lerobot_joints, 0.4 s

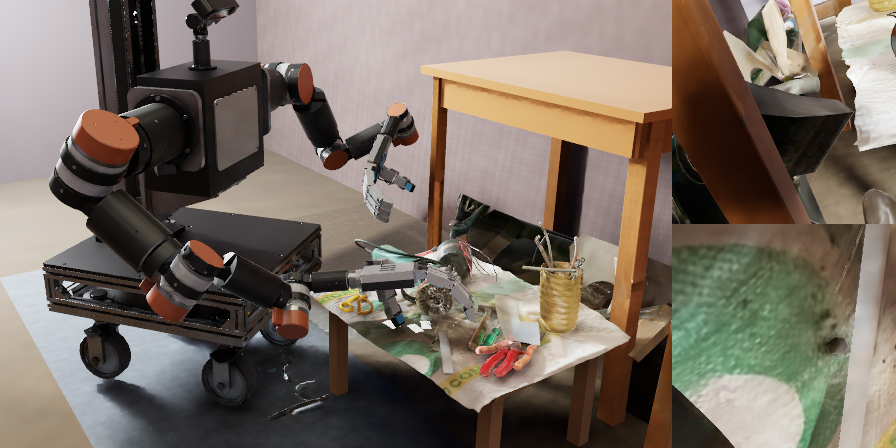R joints 145 -87 -16 42 -61 -54 -46, 613 -178 43, 26 -8 -96, -91 31 -27, 135, tips -102 -37 149, -160 -196 130, -130 -212 129, -102 -232 126. L joints -94 -52 -124 93 -101 -128 -27, 399 485 125, 94 3 -33, 2 -100 -2, 145, tips -104 35 147, -157 205 127, -127 222 126, -95 235 127. Camera 991 -1738 854, -32 88 -34, 94 34 0
{"right_j1.pos": 145.3, "right_j2.pos": -86.7, "right_j3.pos": -16.0, "right_j4.pos": 41.9, "right_j5.pos": -60.8, "right_j6.pos": -54.2, "right_j7.pos": -45.9, "right_grip.pos": 95, "right_thumb_x.pos": -101.6, "right_thumb_y.pos": -37.3, "right_thumb_z.pos": 148.7, "right_index_x.pos": -160.4, "right_index_y.pos": -196.0, "right_index_z.pos": 130.1, "right_middle_x.pos": -129.5, "right_middle_y.pos": -211.7, "right_middle_z.pos": 129.1, "right_ring_x.pos": -102.2, "right_ring_y.pos": -232.3, "right_ring_z.pos": 125.8, "left_j1.pos": -94.4, "left_j2.pos": -51.6, "left_j3.pos": -123.7, "left_j4.pos": 92.7, "left_j5.pos": -100.5, "left_j6.pos": -128.3, "left_j7.pos": -26.9, "left_grip.pos": 100, "left_thumb_x.pos": -104.4, "left_thumb_y.pos": 35.5, "left_thumb_z.pos": 147.2, "left_index_x.pos": -157.0, "left_index_y.pos": 204.7, "left_index_z.pos": 126.9, "left_middle_x.pos": -127.0, "left_middle_y.pos": 221.7, "left_middle_z.pos": 126.1, "left_ring_x.pos": -94.7, "left_ring_y.pos": 234.6, "left_ring_z.pos": 126.6}

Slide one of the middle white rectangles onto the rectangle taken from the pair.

{"right_j1.pos": 148.7, "right_j2.pos": -94.9, "right_j3.pos": -28.1, "right_j4.pos": 19.7, "right_j5.pos": -63.8, "right_j6.pos": -46.4, "right_j7.pos": -24.3, "right_grip.pos": 95, "right_thumb_x.pos": -101.7, "right_thumb_y.pos": -37.6, "right_thumb_z.pos": 148.7, "right_index_x.pos": -160.4, "right_index_y.pos": -196.0, "right_index_z.pos": 130.1, "right_middle_x.pos": -129.1, "right_middle_y.pos": -211.1, "right_middle_z.pos": 129.5, "right_ring_x.pos": -101.9, "right_ring_y.pos": -231.8, "right_ring_z.pos": 126.2, "left_j1.pos": -94.4, "left_j2.pos": -51.6, "left_j3.pos": -123.7, "left_j4.pos": 92.7, "left_j5.pos": -100.5, "left_j6.pos": -128.3, "left_j7.pos": -26.9, "left_grip.pos": 100, "left_thumb_x.pos": -104.5, "left_thumb_y.pos": 35.5, "left_thumb_z.pos": 147.2, "left_index_x.pos": -157.0, "left_index_y.pos": 204.7, "left_index_z.pos": 126.9, "left_middle_x.pos": -126.9, "left_middle_y.pos": 221.6, "left_middle_z.pos": 126.2, "left_ring_x.pos": -94.6, "left_ring_y.pos": 234.5, "left_ring_z.pos": 126.7}
